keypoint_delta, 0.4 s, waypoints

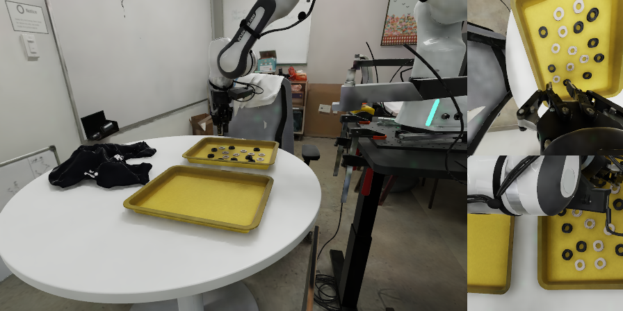R -45 264 973, 1 100 1, -49 2 -87, 39. Camera 342, 0 36 93, 100 1 0

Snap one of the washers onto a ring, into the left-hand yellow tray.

R495515504497501493500500502
